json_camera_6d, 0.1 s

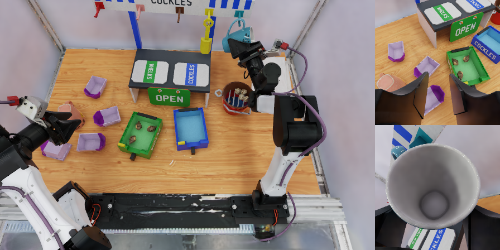R 176 -296 833, -30 -94 15, 49 -1 87, 75. L -342 -21 674, 50 -64 58, 85 47 -22, 35. Camera 855, 2 -46 -89
{"right": {"position": [0.176, -0.296, 0.833], "rotation": [0.817, -0.334, -0.471, 0.495, -0.015, 0.869], "gripper": 0.075}, "left": {"position": [-0.342, -0.021, 0.674], "rotation": [0.131, -0.603, -0.787, 0.855, 0.471, -0.218], "gripper": 0.035}}

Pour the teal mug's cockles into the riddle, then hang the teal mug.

{"right": {"position": [0.175, -0.293, 0.839], "rotation": [0.821, -0.332, -0.465, 0.491, -0.006, 0.871], "gripper": 0.064}, "left": {"position": [-0.342, -0.021, 0.674], "rotation": [0.131, -0.602, -0.787, 0.854, 0.472, -0.219], "gripper": 0.036}}
